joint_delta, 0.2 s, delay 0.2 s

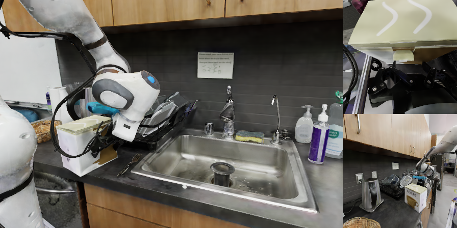R joints -8 -13 2 -161 51 127 50, 330 92 51, -5 62 -78, 99 -5 -11, 88. Camera -128 -478 386, 82 51 -27, 52 -85 -2

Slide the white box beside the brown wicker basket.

R577520574503584565513500
